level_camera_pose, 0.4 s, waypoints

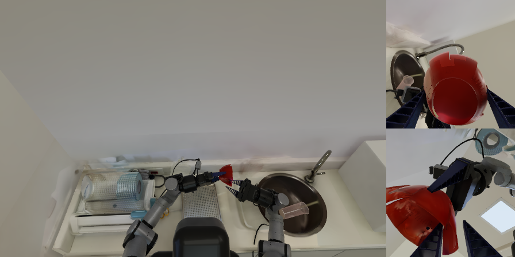R 153 978 527, -91 -28 29, -40 49 -77, 31. L 132 953 568, 96 -12 24, -5 -95 -29, 89. Camera 1191, -2 72 69, 100 3 0
R538745382409472529460549423031 L533738392596488524495405471089

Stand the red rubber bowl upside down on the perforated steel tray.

R552750379407509537474556421032 L532740391597492521499406467083
